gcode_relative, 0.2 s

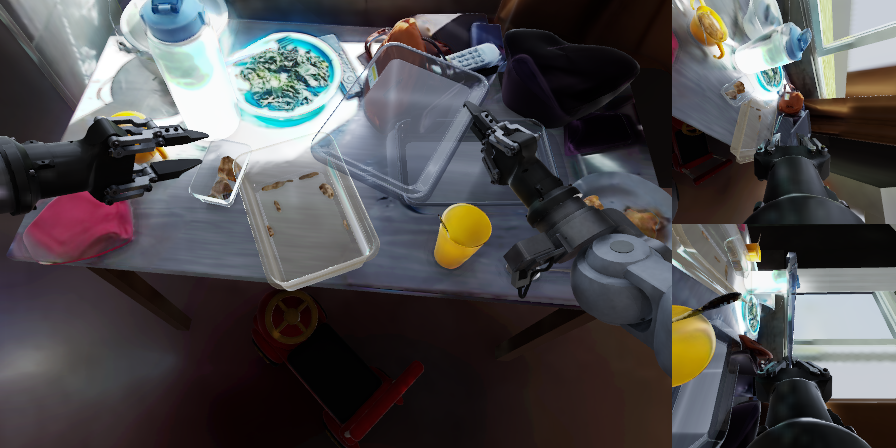R 697 -216 225, 85 53 0, -1 0 100, 7. L 549 125 287, 60 -62 -51, 35 -37 86, 39. Camera 259 -68 697, 45 5 -89, 9 -100 -1

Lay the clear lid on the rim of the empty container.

T1 G91 G1 X-3.8 Y23.2 Z-0.2 A0.1 B0.0 C4.6 S0.0
T2 G91 G1 X0.0 Y0.0 Z0.0 A0.0 B0.0 C0.0 S39.0
